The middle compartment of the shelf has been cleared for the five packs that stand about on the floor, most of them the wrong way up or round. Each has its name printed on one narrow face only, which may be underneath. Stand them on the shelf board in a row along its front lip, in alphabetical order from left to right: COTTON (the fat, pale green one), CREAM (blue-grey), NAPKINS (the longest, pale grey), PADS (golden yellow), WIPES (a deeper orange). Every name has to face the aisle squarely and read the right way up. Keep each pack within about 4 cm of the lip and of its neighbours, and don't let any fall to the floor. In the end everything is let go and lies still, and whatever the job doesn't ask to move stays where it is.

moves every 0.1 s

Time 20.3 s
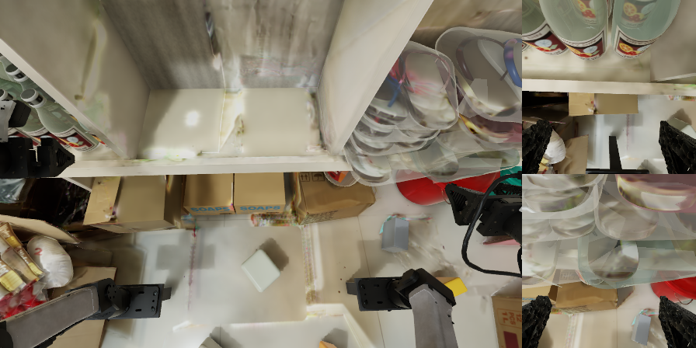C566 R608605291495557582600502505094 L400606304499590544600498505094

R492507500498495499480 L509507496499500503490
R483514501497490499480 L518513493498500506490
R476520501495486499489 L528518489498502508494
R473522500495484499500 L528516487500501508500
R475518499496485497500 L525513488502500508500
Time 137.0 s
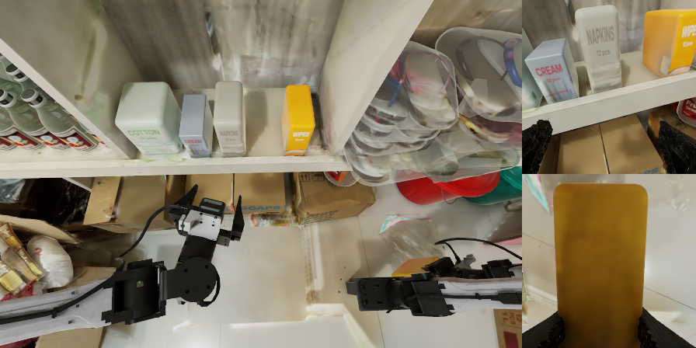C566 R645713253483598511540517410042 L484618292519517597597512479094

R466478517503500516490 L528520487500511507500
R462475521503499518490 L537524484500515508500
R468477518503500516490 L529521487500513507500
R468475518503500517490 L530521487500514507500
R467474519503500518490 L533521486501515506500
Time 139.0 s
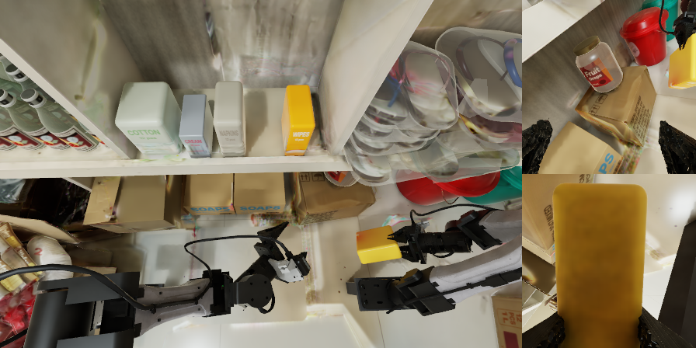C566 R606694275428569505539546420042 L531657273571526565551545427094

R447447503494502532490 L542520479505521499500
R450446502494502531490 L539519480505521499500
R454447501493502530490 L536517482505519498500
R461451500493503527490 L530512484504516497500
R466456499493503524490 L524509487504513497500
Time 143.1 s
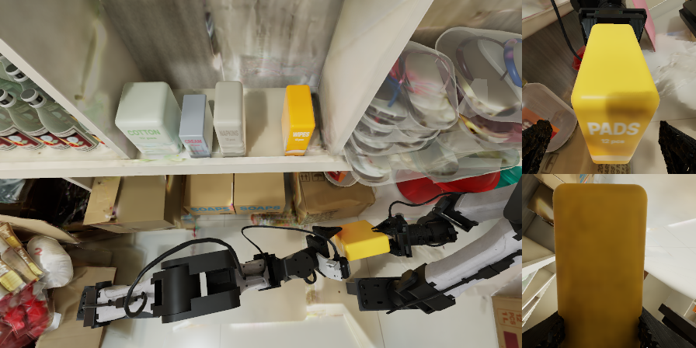C566 R585674276407535496523552418042 L567675273591518538524553418094

L508513502500501505500
L507512502500501505500
L507512503500501505500
L506512502500501505500
L506512502500500505500
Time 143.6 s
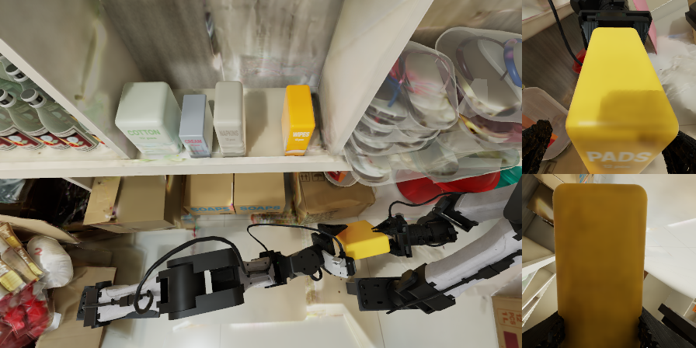C566 R585674276407535496524552418042 L571674274591517538524553419094

L504513501500500505500
L502513500500501505500
L499514499500501506500
L498513499500501506460
L498512499500500506460
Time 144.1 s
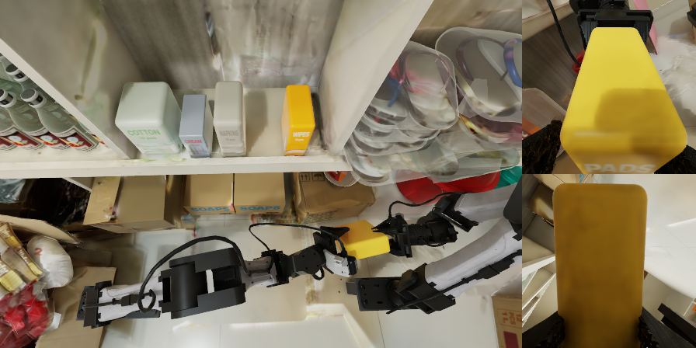C566 R585674276406535496523552418042 L573675274591517537523553418064

L499512499500500505460
L498509501501499504460
R501502498 L498507503501498503460
R501502498 L498506503501498503460
R501501498 L498506503501498503460
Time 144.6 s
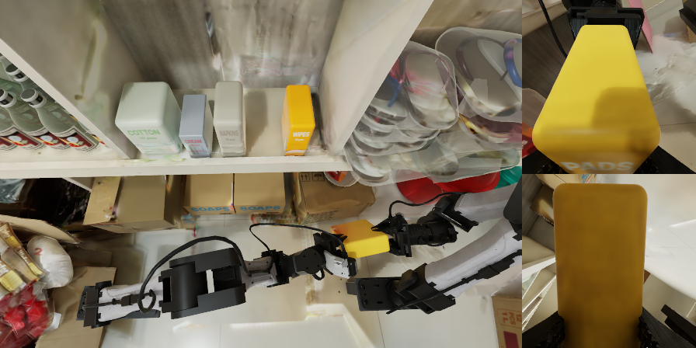C566 R585674277406535497522553418042 L573676274592519536521552418041

R501501498 L498506502501498503460
R501501498 L498506502501498503490
L498506502501498503490
L498506502501499503490
L498505502
L498505502
L498505502
L498505502
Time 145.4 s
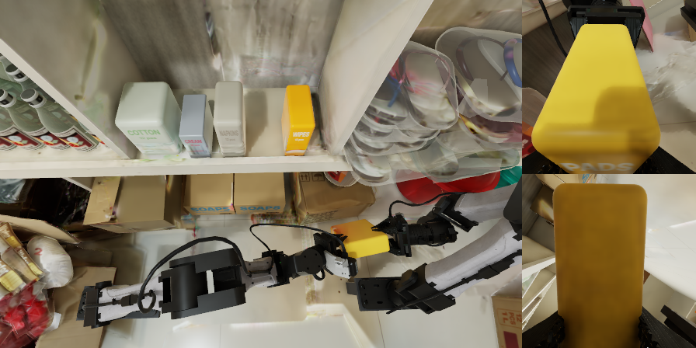C566 R585674277406535497522553418042 L573676274591519536522553418041

L498505502
L498504501
L498504501
L498504501
L498503501
L498503501
L498503501
L498503501
L499503501
L499503501
L499502500
L499503500
L499503500
L499502500
L499502500
L499502500
L499502500
R499500499499500500540 L499502500
R499500499499500500540 L499502500
R500500500499500501535
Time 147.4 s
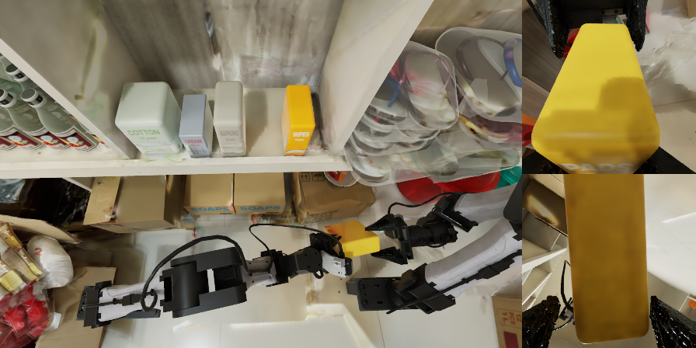C566 R585674273407536491527550418080 L569688275587533538514557419041

R500500509503505501500 L507477498498500490490
R500501513504506501500 L519447494499501480490
R500502513504506501500 L524435493500502475490
R500502513504506501500 L523435495500501476490
R510495508503504501500 L522437496501501476490
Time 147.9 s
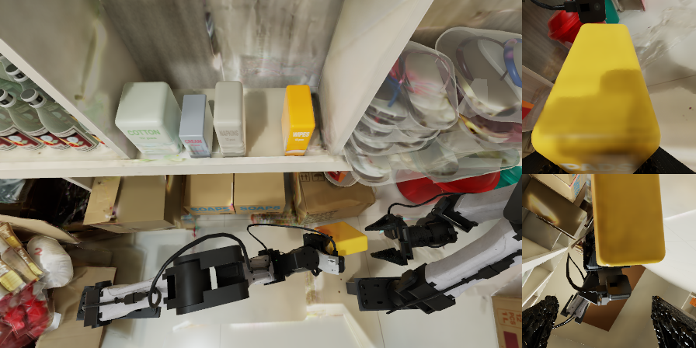C566 R585673274406534492525550417082 L566693276584538538512555418041

R518489502501500502500 L521440496501502478490
R531484500 L513437500499495483490
R538480497500496503500 L503437505497488488490
R527483492498495503500 L498450506497488492490
R527489493500495502500 L489457506496484496490
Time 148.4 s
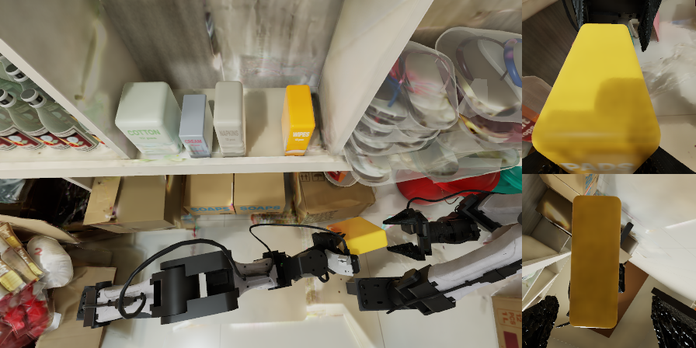C566 R596669277407536497523553418082 L571672275587525543527550418041

R529492494500496501500 L479471507494481502490
R531495497 L475490507493481506490
R524511500503499498500 L471493506493480507490
R515525500505500498500 L469493506494479507490
R511534502506501497500 L468494506494479508490
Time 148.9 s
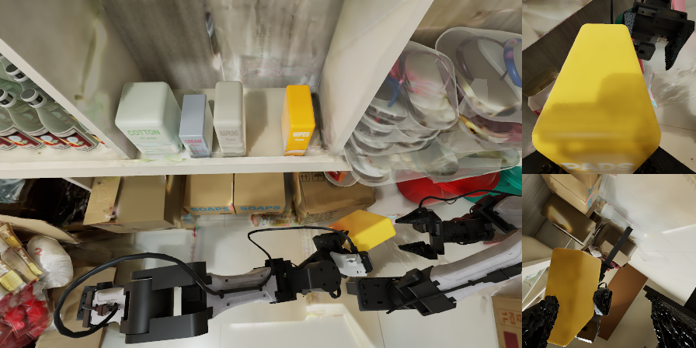C566 R605671278407537500522555420082 L567657275578527557543543421041

R511537503507502495500 L466488505495477507490
R509536503506502495500 L465484505495475506490
R507530503505502496500 L468486506497477505490
R505522503504502497500 L470480505498477503490
R504515503504501498500 L471474505499477501490
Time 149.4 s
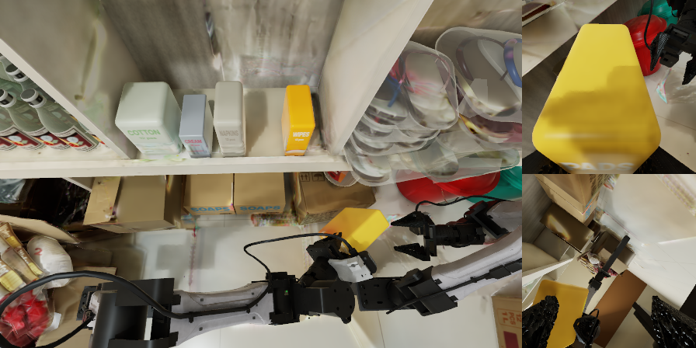C566 R607679279408540503522557421082 L559646273563532570560537429041

R503510502503501499500 L471472505499478500490
R503509501503501499500 L469469505500478498490
R503508501 L466467506500477498490
R502508501 L466472508500478499490
R502507501 L463474510501478499490
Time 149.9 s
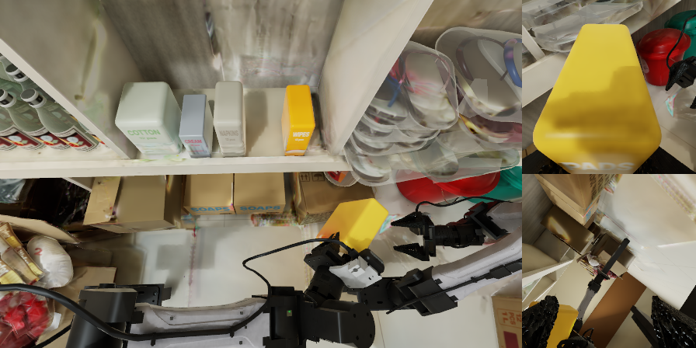C566 R607680279409541505522558422082 L553630271552530580576527441041

R501505501 L459475512501477500490
R501502501 L460481512502478501490
L459479514502479501490
L456478515503479502490
L455479516503480503490
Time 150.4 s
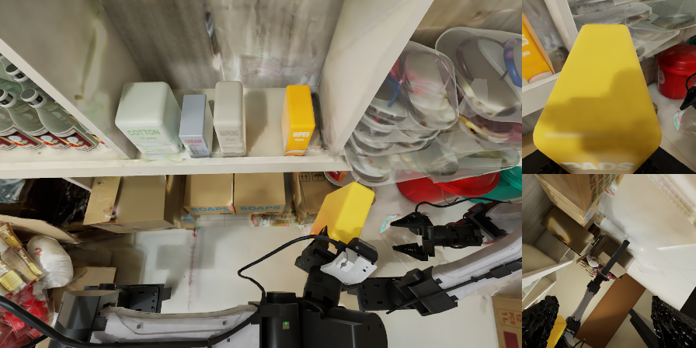C566 R607681279409541505522559422082 L544618273539530587588516456041

L453477519503480502490
L451477522503480503490
L452479523503481503490
L450482528503480504490
L447486534502479506490
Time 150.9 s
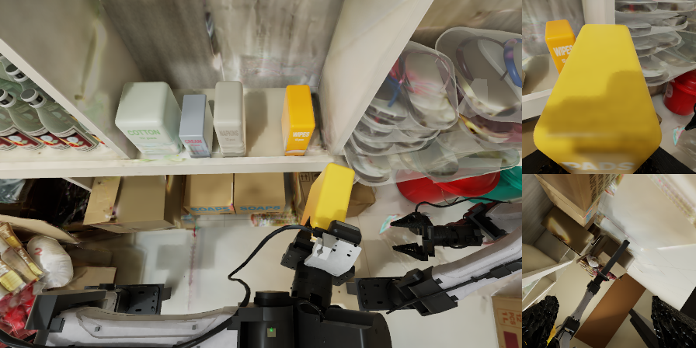C566 R607681279409541505522559422082 L534605277529531590595502469041

L449490535502480508490
L448493535502480509490
L450497533502481510490
L453500529502483511490
L459502525502485512490
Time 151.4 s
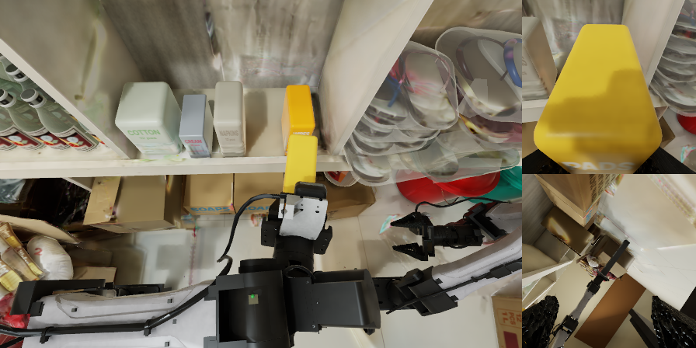C566 R607681279409541505522559422082 L523600286516535592599494485041

L465504522503487513490
L471504520503489513490
L475507519503490514490
L478510518503491515490
L480513517503492516490
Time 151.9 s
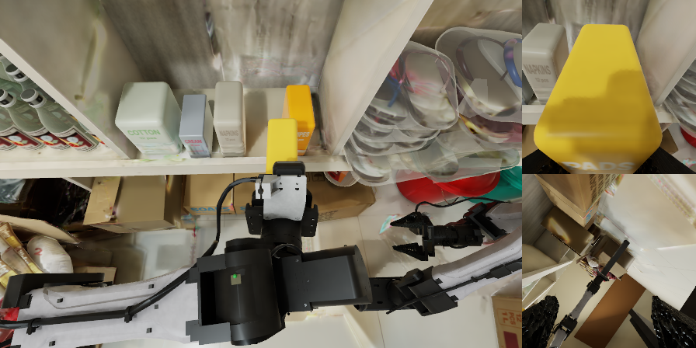C566 R607681279409541505522559423082 L515595292508537593599488496041

L483516516503493517490
L484517516502493517490
L484516515502493516490
L486516514502493516490
L488520511502494518490
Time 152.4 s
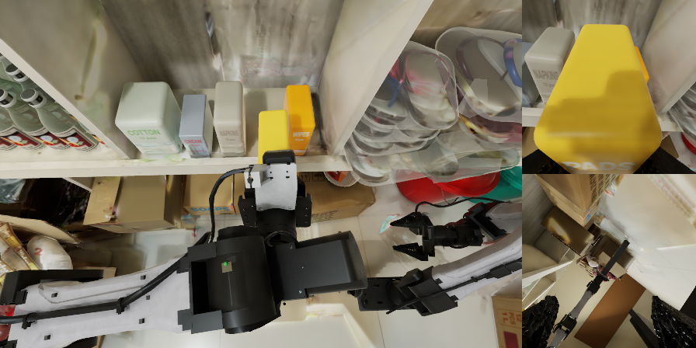C566 R607681279409541505522559423082 L513592294506537593599485500041

L491522509502495519490
L493525509502496520490
L494527509502496521490
L494527509502496521490
L494524509503497519490
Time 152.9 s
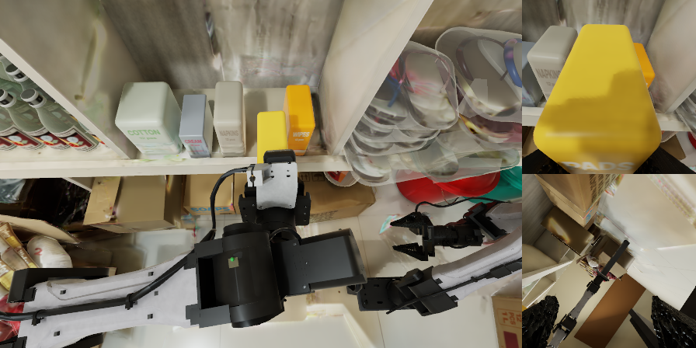C566 R607681279409541505522559423082 L512594295503538592599489501041

L494516506503497515490
L492506504504498511490
L493501502503499508490
L496500501502499505490
L497502500501500503490
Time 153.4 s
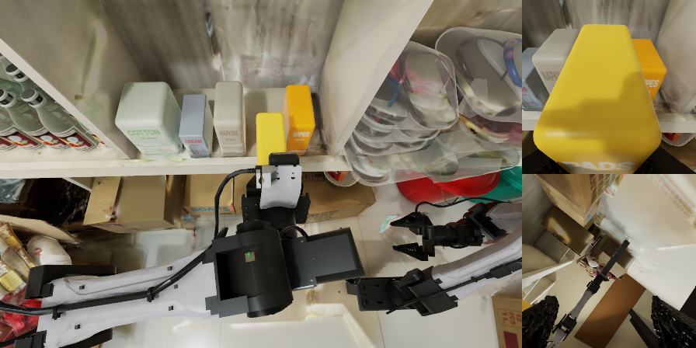C566 R607681279409541505522559423082 L511598297497536593600499503041

L499503500
L500503500
hold
L500497500
L501497500
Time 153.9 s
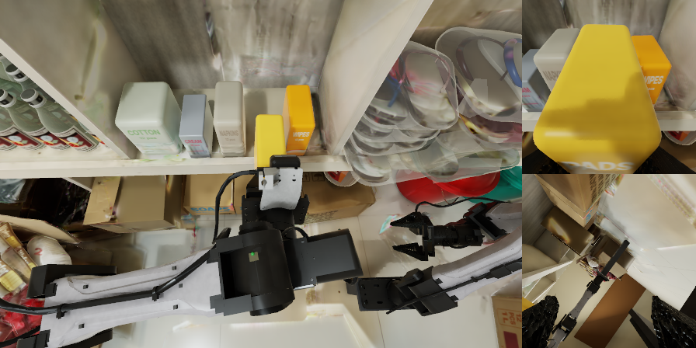C566 R607681279409541505522559423082 L510599297495535594600504503041

L501497500
L501497499
L501497499
L501497499
L501497500
L501498500
L501498499
L500498499
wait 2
L504497510500501498490
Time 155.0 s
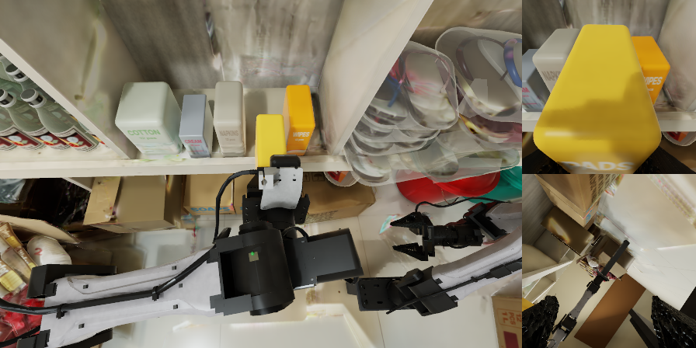C566 R607681279409541505522559423082 L511599297496535594600503503041

L508495520501503497490
L507495533501503498490
L504495541501504499490
L505493532501504498490
L506493531501505498490
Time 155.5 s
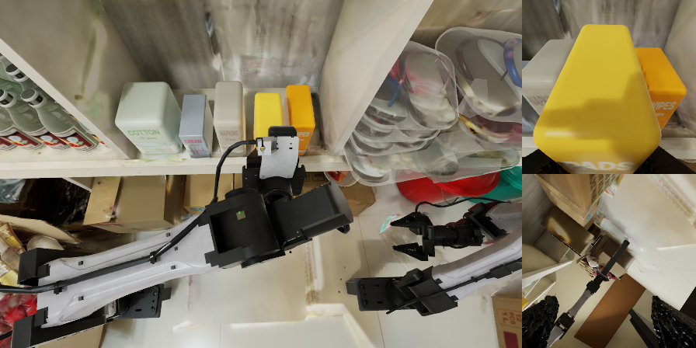C566 R607681279409541505522559423082 L510599311495533594600503504041

L507493532501505497490
L507495534501505497490
L504497539501504496490
L504499541501503496490
L507500532501504495490
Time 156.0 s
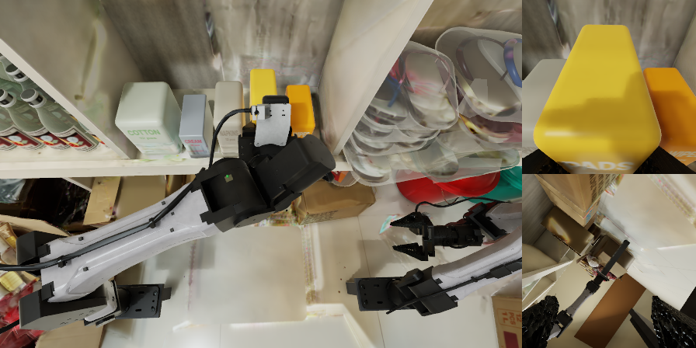C566 R607681279409541505522559422082 L507598326493532595600503506041

L510513523501504495490
L514528515500504495490
L515528508499505496490
L514523504500505495490
L513516503501504494490
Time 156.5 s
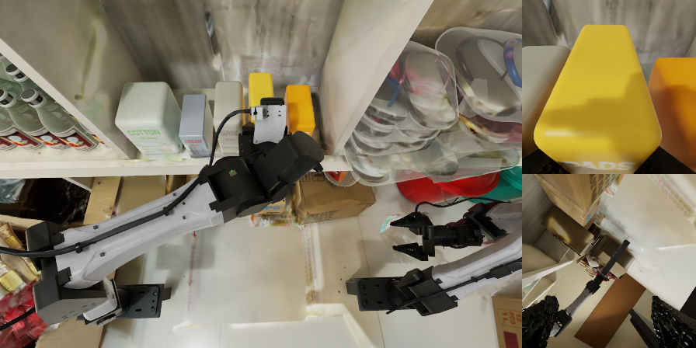C566 R607681279409541505522559422082 L507608330493532594600505506041

L511516503501504494490
L510511502501504494490
L509507502500503494490
L508503501500503494490
L507503501500503495490
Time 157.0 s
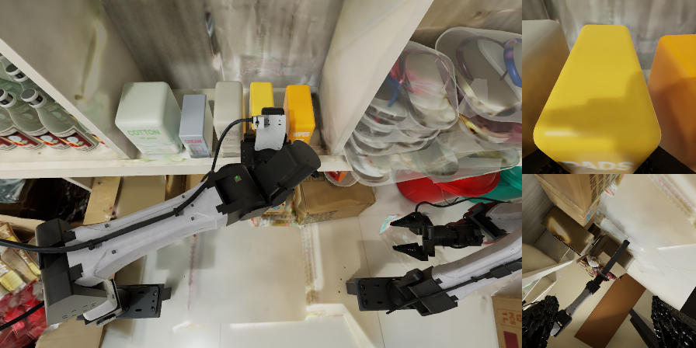C566 R607681279409541505522559422082 L507613330493533594600506506041

L507506501500503495490
L506508501500503496490
L506507500500503496490
L507503501500503495490
L506503500499503496490
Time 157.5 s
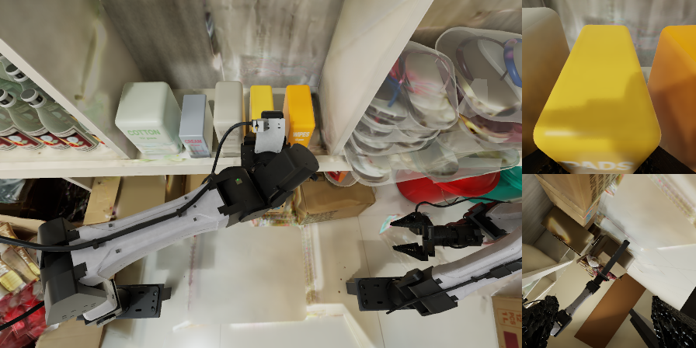C566 R607681279409541505522559422082 L507616330493532594600505506041

L506503500499503497490
L506503500499503497490
L506503500499503497490
L506503500499503497490
L506503500499503497490
L505502500499503497490
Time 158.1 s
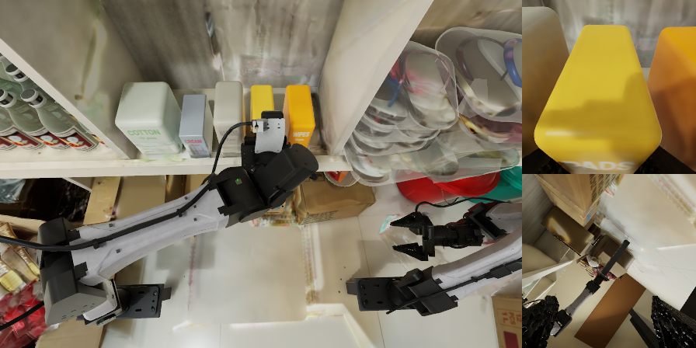C566 R607681279409541505522559422082 L507616330493532594600504506042

L504502500499503498490
L504502499
L503502499
L502502499
L501502499
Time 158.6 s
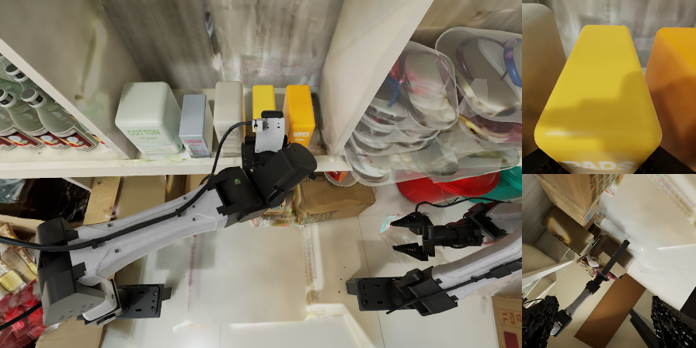C566 R607681279409541505522559422082 L508616330496533594600501504042

hold
hold
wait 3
L500501499499500501525
L500502499499500501525
L500501499499500501521
